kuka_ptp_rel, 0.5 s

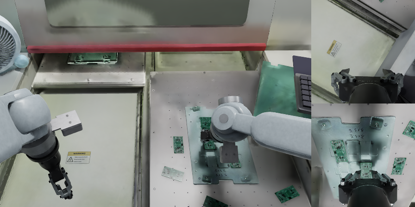R joints -129 -57 85 92 -23 21 -51, 602 -143 82, 41 0 -91, 1 100 1, 33. L joints 82 71 -30 -105 -93 27 44, 415 288 179, 0 0 -100, -87 -50 0, 100. Camera 115 50 857, 65 -1 -76, -2 -100 0

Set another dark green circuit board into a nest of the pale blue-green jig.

R: PTP_REL {A1 -0.34, A2 -0.55, A3 0.00, A4 -1.27, A5 -0.12, A6 0.50, A7 0.46}
R: GRIP(21.8)
L: GRIP(100.7)
